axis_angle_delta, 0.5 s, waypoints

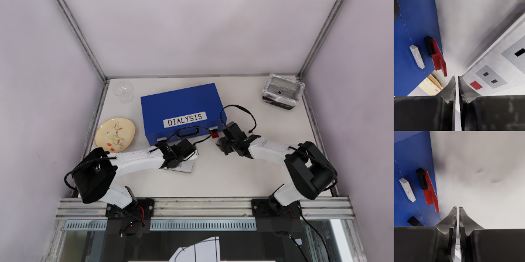R 281 -83 48, 54 20 -82, -76 -29 -58, 0. L 229 169 63, 58 14 -80, -78 -18 -59, 0. Camera -179 -3 962, 50 3 -86, 0 -100 -3

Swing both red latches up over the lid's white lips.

right position: 2.7 0.8 0.6; rotation: 0.70 -0.24 0.67 0.6
left position: 2.4 0.3 -0.6; rotation: -0.43 0.78 0.45 1.1
